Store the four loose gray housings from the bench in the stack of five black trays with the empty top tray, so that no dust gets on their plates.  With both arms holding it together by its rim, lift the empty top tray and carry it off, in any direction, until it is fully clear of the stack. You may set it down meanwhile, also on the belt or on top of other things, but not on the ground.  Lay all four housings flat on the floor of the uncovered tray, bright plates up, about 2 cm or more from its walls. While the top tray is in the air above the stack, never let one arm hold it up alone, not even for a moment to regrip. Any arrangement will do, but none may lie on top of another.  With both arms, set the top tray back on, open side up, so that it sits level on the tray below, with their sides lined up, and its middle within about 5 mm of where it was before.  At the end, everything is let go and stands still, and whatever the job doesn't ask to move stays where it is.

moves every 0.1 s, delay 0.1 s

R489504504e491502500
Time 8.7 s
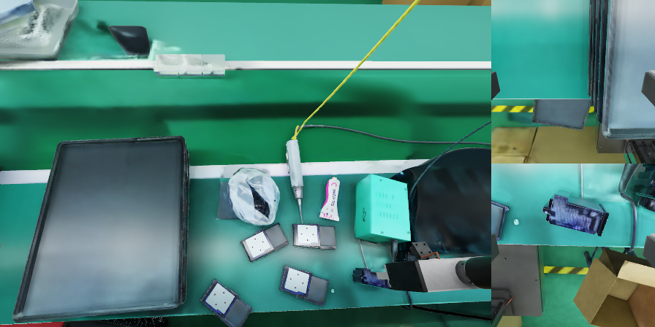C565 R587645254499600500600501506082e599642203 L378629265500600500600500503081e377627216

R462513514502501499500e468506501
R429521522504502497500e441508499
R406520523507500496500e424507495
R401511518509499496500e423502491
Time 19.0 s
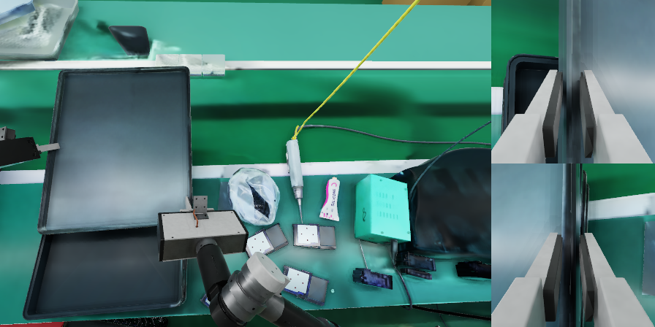C565 R474644295467565569593533513008e571636214 L391638325532573560592460501009e383634209

R501498514503500501492 L502495514502501501492
R502498514 L502495514503501501492
R502498513502500500492 L502496512
R501497513 L502496512502501501492
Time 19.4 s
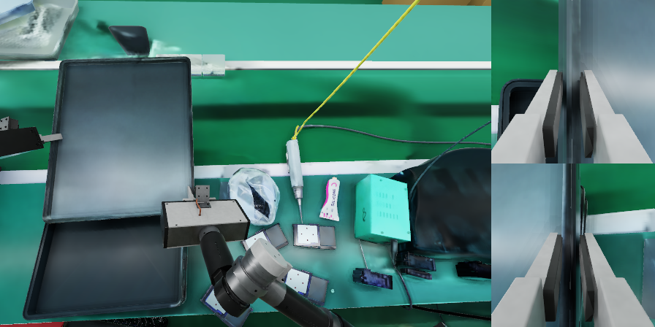C565 R474644301467563570593534514008e572635216 L392636331532572562592460499009e383632211

R502497513502500500492 L502496513503500501492e495495505
R502497514503500500492 L502496514e495495505
R502498514 L501496513502501501492
R502498514502500500492 L501495513
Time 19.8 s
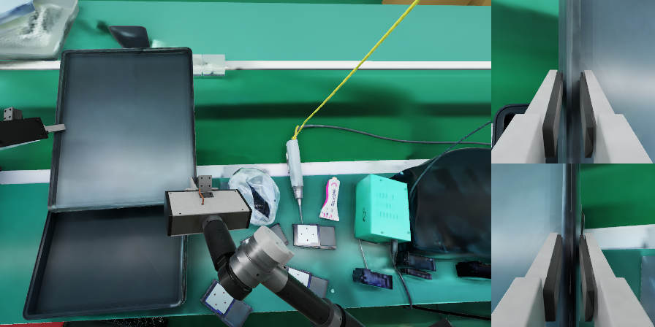C565 R475643307467561572593533515008e573633217 L393635337531570564592461498009e382630214

R502497514503500500492 L502495513502501501492
R501497514 L502495514503501501492
R501497514502500500492 L502496513
R502498514 L501496512502501501492
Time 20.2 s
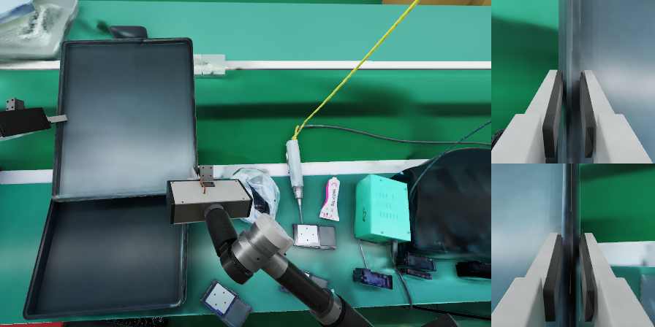C565 R475643313467559574593533516008e573632219 L393633342531568566592461497009e382627216

R502498514502501500492 L502495513503501500492
R501497514503500500492 L502495514
R502498513 L501495513502501501492
R503498514502501500492e496500499 L501495513503501501492
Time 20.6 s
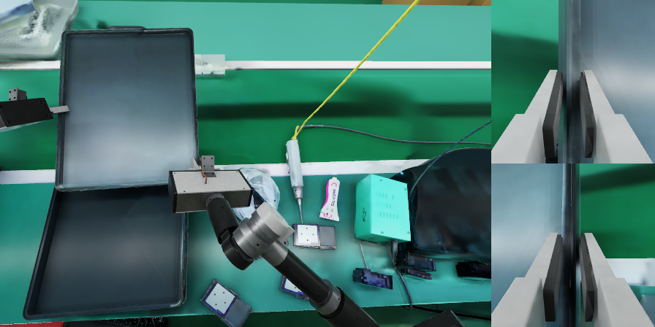C565 R476642318466557575593533517008e573631220 L394632347531567568592461496009e382624219

R501497514e495501498 L502496513
R501499513502500501492 L502496513502501501492
R501497514 L501495514503500501492
R502499508 L501497507
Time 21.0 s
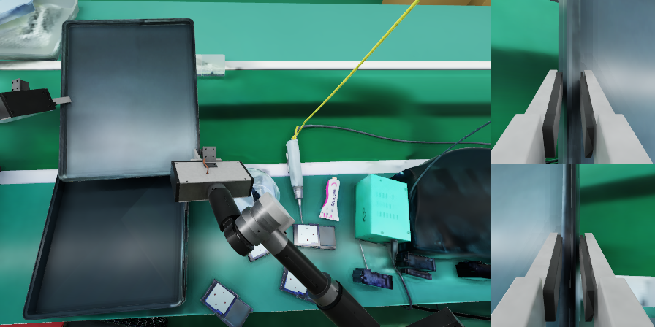C565 R476641325466554577593532518008e572630221 L394631354531564570592461495009e382621222

R501498508502500500492 L501497507
R500497512 L501496512502501501492
R500497513502500500492e493499500 L501495514
R500497513e492500498 L502495513502501501492
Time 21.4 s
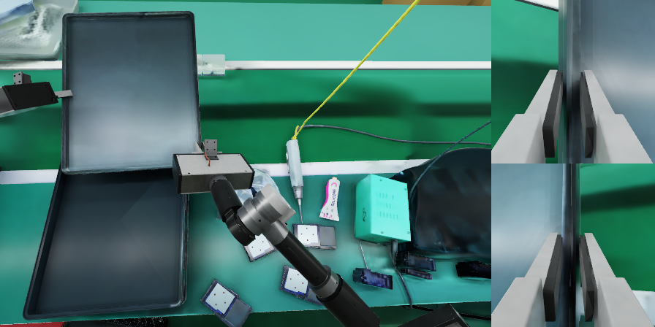C565 R476641329466552578593532519008e572629222 L395630357531563571592461494009e381619223

R500499513502500501492 L502495513503501501492
R501498514 L501496514503501501492
R501498514502500500492 L501495514
R500497513 L501495513502500501492
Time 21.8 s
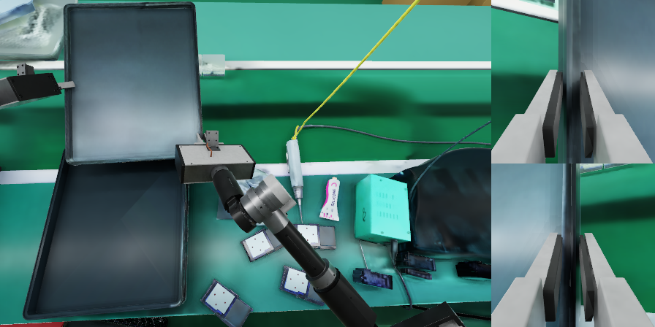C565 R477641336466550580593532520008e570628223 L395628364531561573592461493009e381615226

R501497513502500500492 L501495513503500501492
R501497513503500500492e493499499 L501496512
R501498513e491500499 L501495513502501501492
R501498513502500500492 L501495513
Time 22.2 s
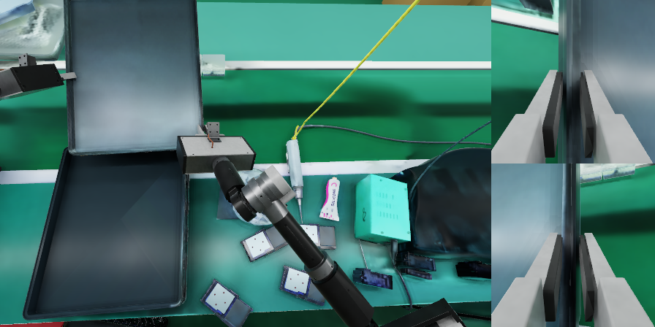C565 R477640341466548581593532520008e568627224 L396627369531559574592462492009e381612229

R501497514 L502495513502501501492
R501497514502500500492 L501495513503500501492
R501498514 L501496513503500501492
R501498513502500500492 L502495514
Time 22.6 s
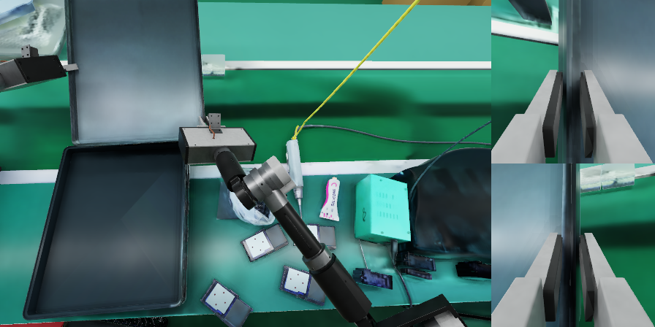C565 R478639348466545582593531521008e566625225 L396625375531557576592462491009e381607232

R501497508e493500498 L501496508
R501498508e492500498 L500496507502501501492
R500499511502500500492 L501496511
R501497514 L501496513502501501492
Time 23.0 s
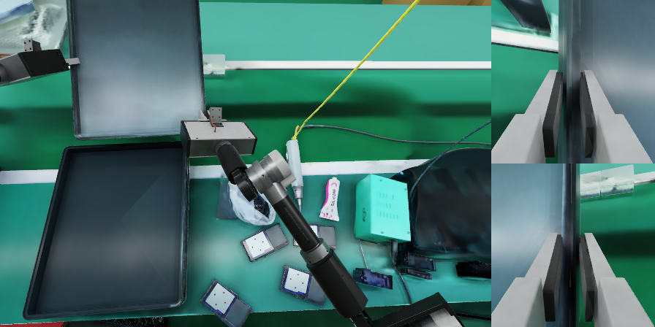C565 R478639351466544583592531522008e564623226 L396624379531556577592463490009e382603234

R501497514502500500492 L501496513503500501492
R501497513 L501496512
R501498511502500500492 L501495511
R501497511 L501495511502501501492
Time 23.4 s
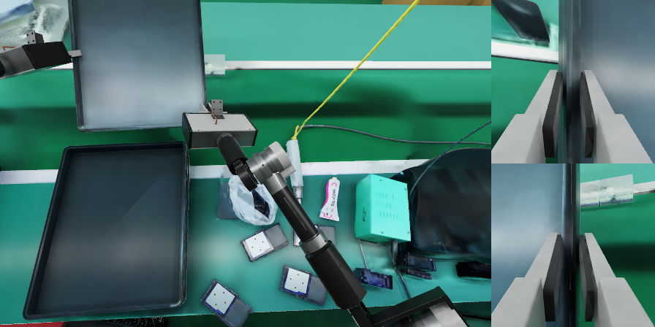C565 R478639357466542584592531523008e563620228 L397623384531554579592463489009e382597237

R500498510502500500492e492497500 L501496509
R500498509e492498499 L500496508502500501492
R500499506 L500497507
R500498504 L501499504
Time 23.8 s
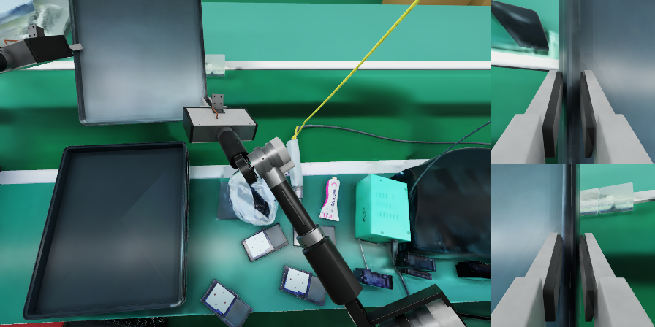C565 R479638361466540585592530523008e560618229 L397622388530552580592463489009e381590239

R500494506 L501494507e495485505
R501491510 L501490510e495474508
R501491509 L499490509
R502489505e495497500 L499489505
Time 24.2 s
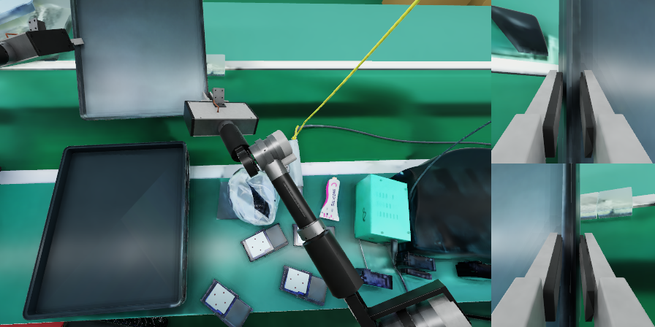C565 R479636365466540585592530523008e559616230 L397619391530552580592463489009e381584241

R503486503e496499499 L499486502
R501492501 L500491501
R500497501 L500497500
hold
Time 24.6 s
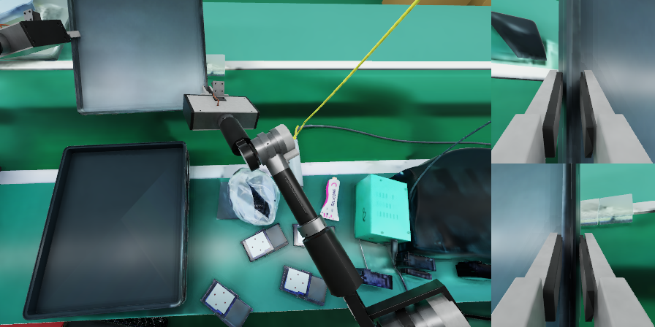C565 R479632365465540585592531523008e558615231 L398616392530552580592464489009e381580242

hold
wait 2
R498499499501500500527
R497499499501500500527
R501495496500501501540
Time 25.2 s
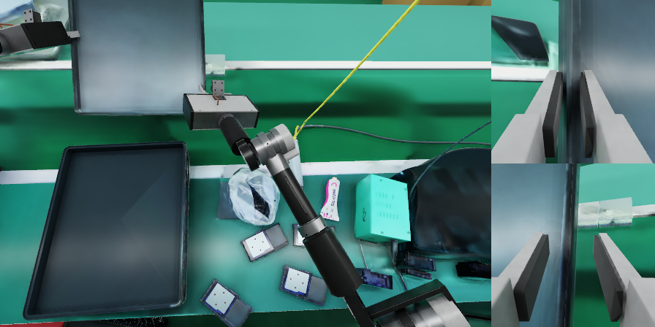C565 R479631366465539586592529524029e558615231 L397616392530552580594468486009e381581242

R505491493499501501540
R505491493499500500518
R504491494
R502489494e497506495
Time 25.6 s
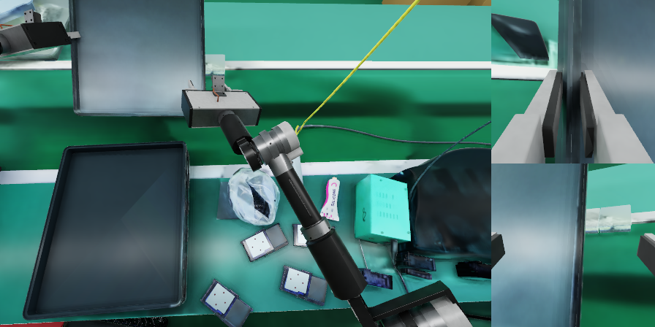C565 R480626363466539586593529524076e559616230 L397616392530552580593466487009e381581242

R500493496e495504495
R499499498
hold
hold
